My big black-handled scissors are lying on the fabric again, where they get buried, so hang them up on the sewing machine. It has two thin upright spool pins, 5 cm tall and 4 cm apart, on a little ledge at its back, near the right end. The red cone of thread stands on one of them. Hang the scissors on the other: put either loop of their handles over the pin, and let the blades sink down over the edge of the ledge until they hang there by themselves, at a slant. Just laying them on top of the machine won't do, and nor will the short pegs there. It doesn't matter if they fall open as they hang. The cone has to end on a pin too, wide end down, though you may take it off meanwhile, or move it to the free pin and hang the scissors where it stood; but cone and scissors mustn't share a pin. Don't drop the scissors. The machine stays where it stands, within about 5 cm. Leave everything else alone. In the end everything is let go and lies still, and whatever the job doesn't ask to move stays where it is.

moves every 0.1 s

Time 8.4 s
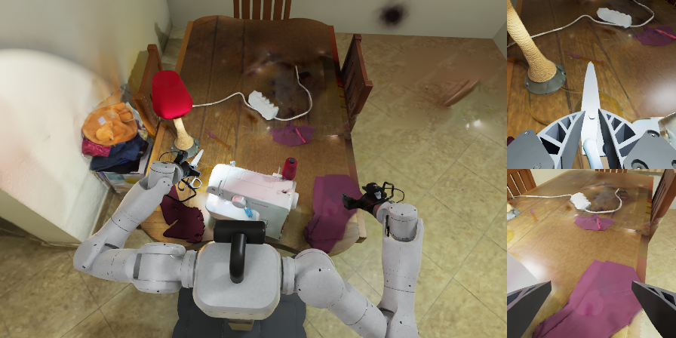C558 R608754379472562574594502534089e610737259 L451764415524573564594499466024e389738312

L523444533500511503490e490438554
L530447528499511503490e497435550
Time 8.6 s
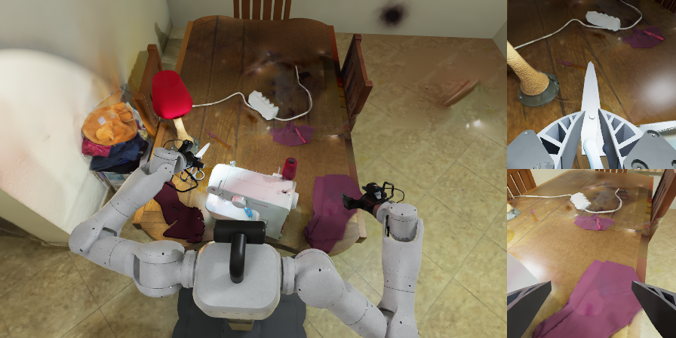C558 R608754379472562574594502534089e610737259 L456758420528575560591499459024e388728322

L538447524498512502490e505432548
L532456518499508502490e508448537
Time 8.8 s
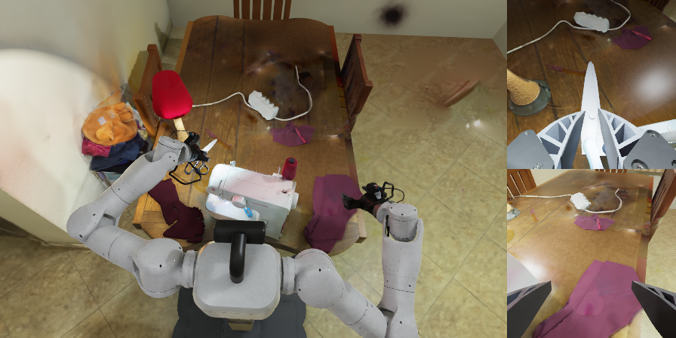C558 R608754379472562574594502534089e610737259 L463752422531578555588498453024e389718330

L523465513501503502490e509464526
L515475508503500502490
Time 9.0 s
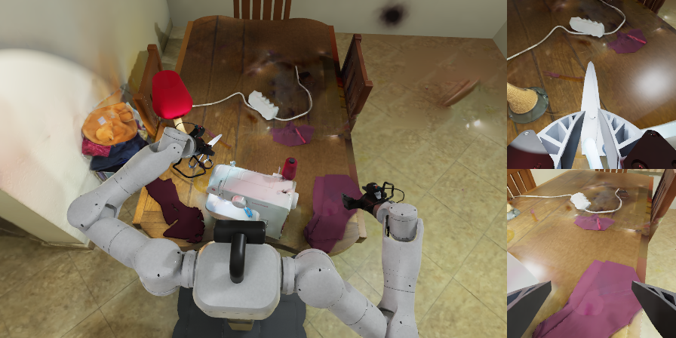C558 R608754379472562574594502534089e610737259 L467746424531578555588499452024e391712335

L513487503500500501490
L515489502
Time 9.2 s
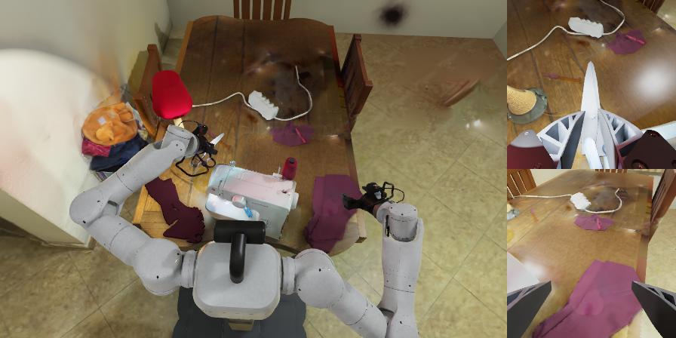C558 R608754379472562574594502534089e610737259 L470745424530579554588499452024e393710337

L515489502500500501490e507483511
L515490501e507480511
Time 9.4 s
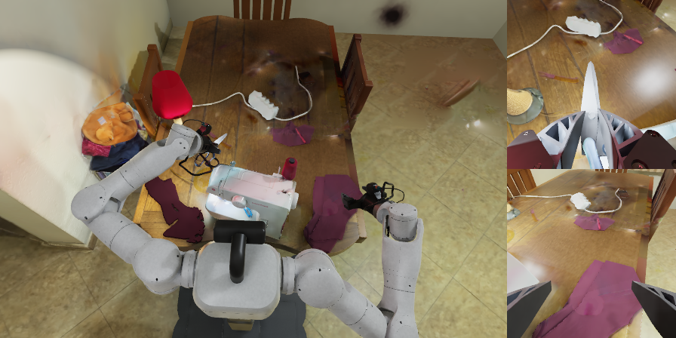C558 R608754379472562574594502534089e610737259 L473744424530580553588499452024e394708340

L511488503500500502490
L512490501
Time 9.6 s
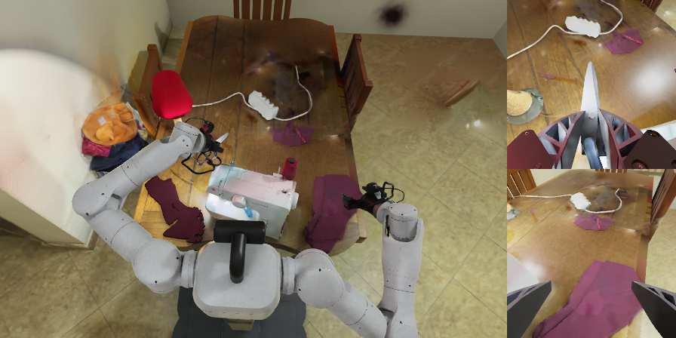C558 R608754379472562574594502534089e610737259 L475743424529580552588500452024e396705341

L514492499500500501490
L515494498
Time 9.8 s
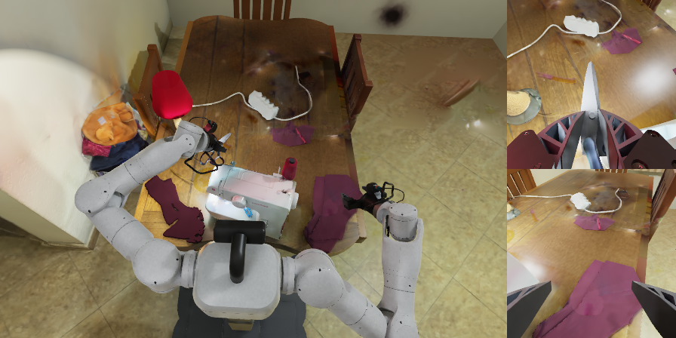C558 R608754379472562574594502534089e610737259 L478743424528581552588500452024e397704343

L516494498500499500490e508483508
L515494498499499501490e508480508
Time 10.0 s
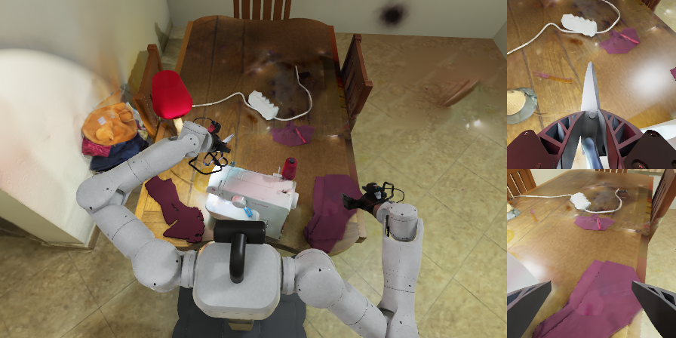C558 R608754379472562574594502534089e610737259 L481743423528582550588499453024e399702345

L514491499
L514491500500500501490
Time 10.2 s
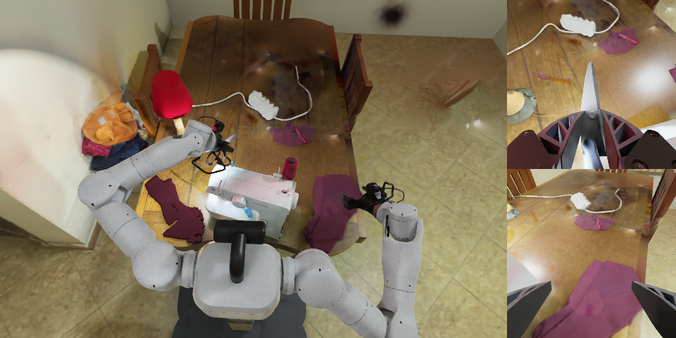C558 R608754379472562574594502534089e610737259 L484742422527582550588500453024e401699347

L513494498
L513495499
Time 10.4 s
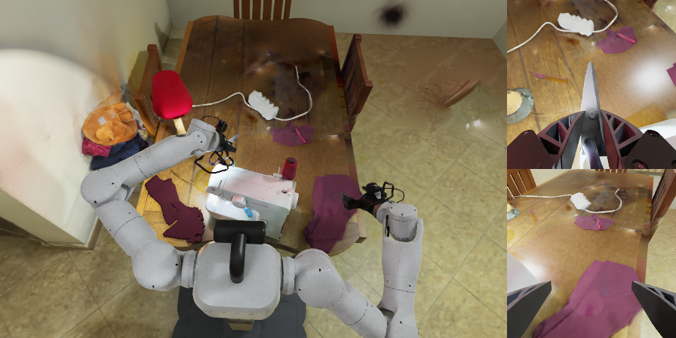C558 R608754379472562574594502534089e610737259 L486741422526583550588500453024e403698348

L514496497500500501490e509486506
L515497496499500501490e510484506
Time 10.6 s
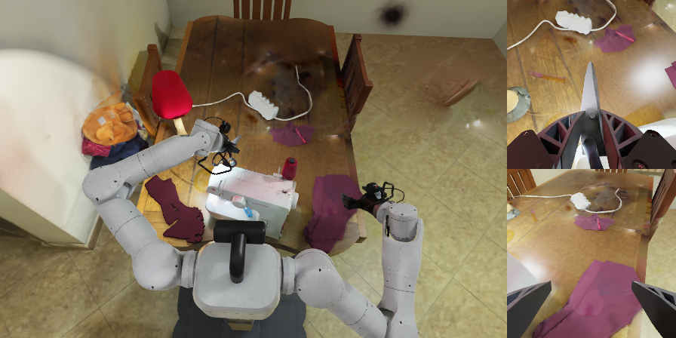C558 R608754379472562574594502534089e610737259 L489742421526584548589499453024e404696349

L514494497
L514495497500500501490
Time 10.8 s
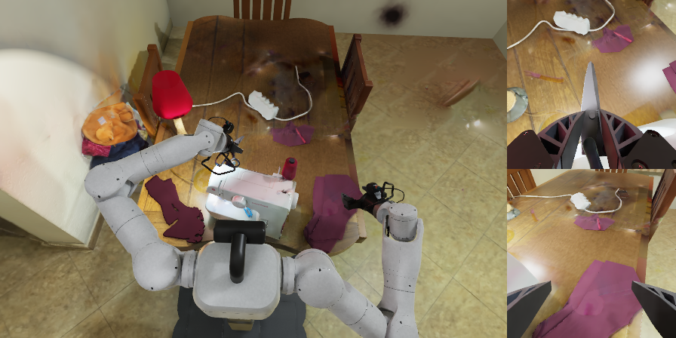C558 R608754379472562574594502534089e610737259 L492741420525584548589500454024e406694351

L514496496499500501490
L515495497
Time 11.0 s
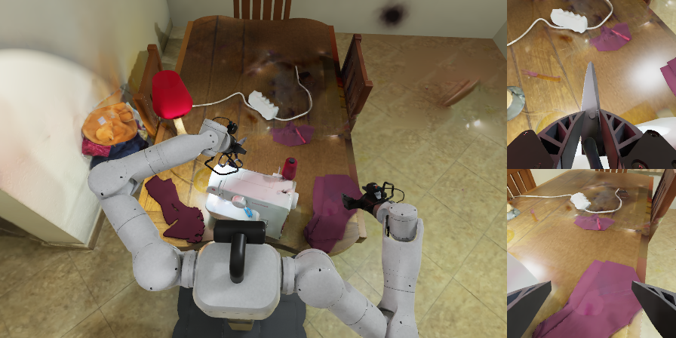C558 R608754379472562574594502534089e610737259 L495741419525585547589499454024e409693352

L513496498500499501490
L513497497
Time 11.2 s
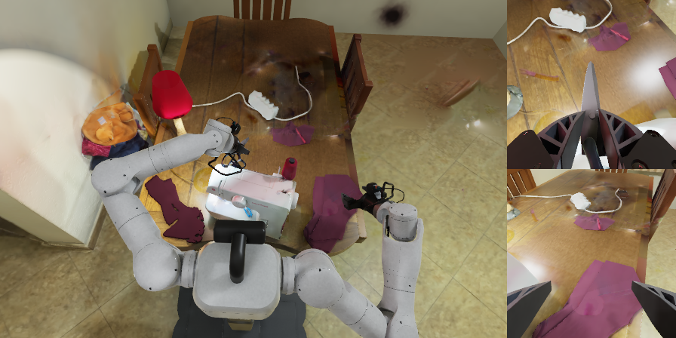C558 R608754379472562574594502534089e610737259 L497741418524585547589500454024e411692353

L514496497499500501490
L514496496e512488505
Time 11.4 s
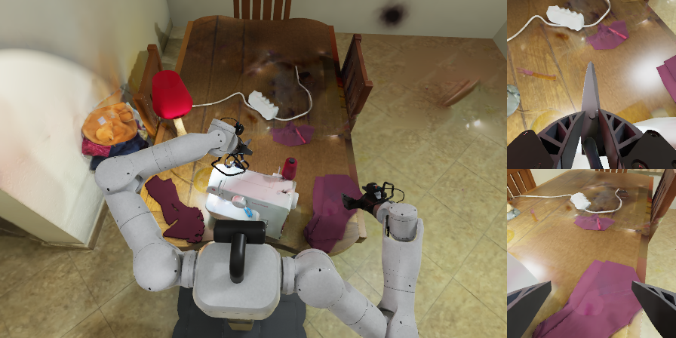C558 R608754379472562574594502534089e610737259 L500741417524586545589500454024e413691355

L514496497500500501490e512488505
L514496497
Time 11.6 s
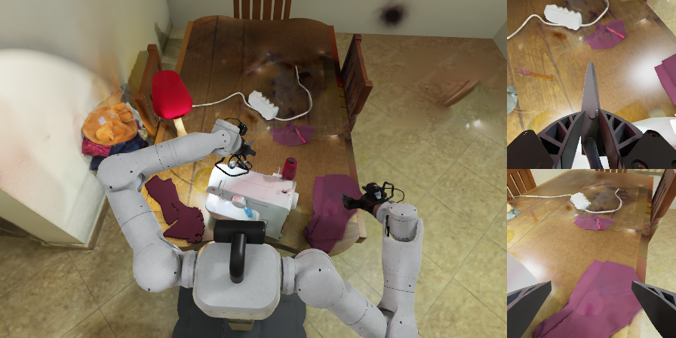C558 R608754379472562574594502534089e610737259 L503741416523586545589500454024e416689356

L515496497499500501490
L514497496
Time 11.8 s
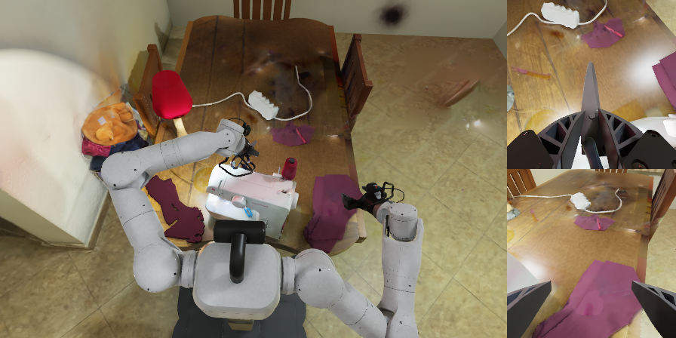C558 R608754379472562574594502534089e610737259 L506741415523587543589500454024e418688357

L513496497
L512497497500499501490
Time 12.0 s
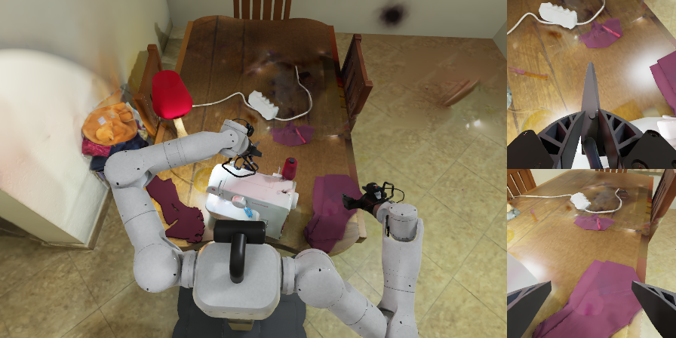C558 R608754379472562574594502534089e610737259 L508741415522587543589500455024e420688358

L511497498
L510496498500500500490
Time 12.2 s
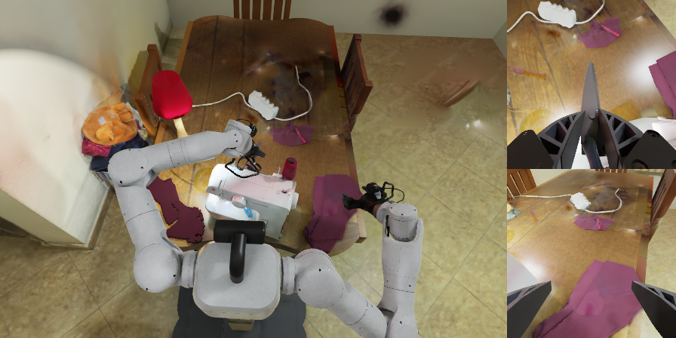C558 R608754379472562574594502534089e610737259 L511741414522588543589500455024e423687359

L508497498
L507497499500500501490
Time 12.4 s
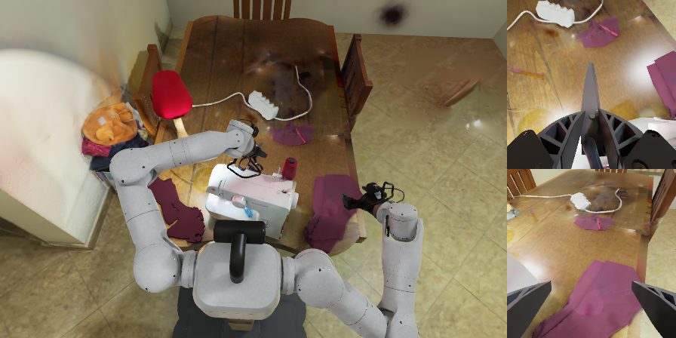C558 R608754379472562574594502534089e610737259 L512741413521588542589500455024e424687359

L507497498
L507496499
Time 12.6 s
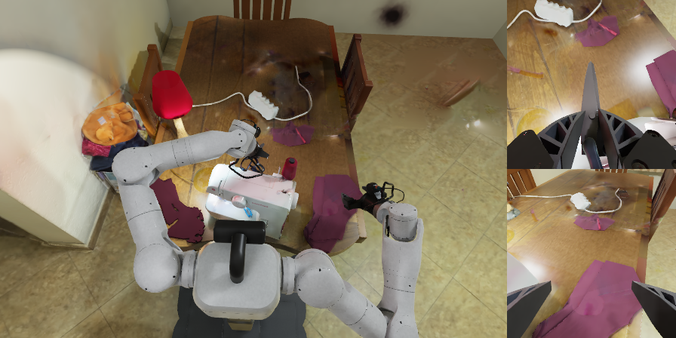C558 R608754379472562574594502534089e610737259 L514741413521588542589500455024e425686360

L506497499500499500490
L505497499
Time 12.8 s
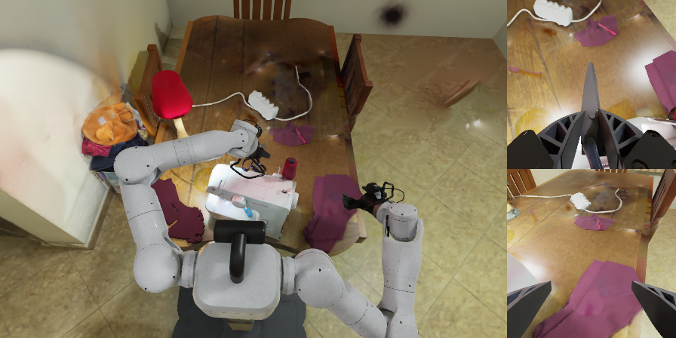C558 R608754379472562574594502534089e610737259 L515741413521589541590500456024e427686360

L504497499e505492499
L504497499e504491499
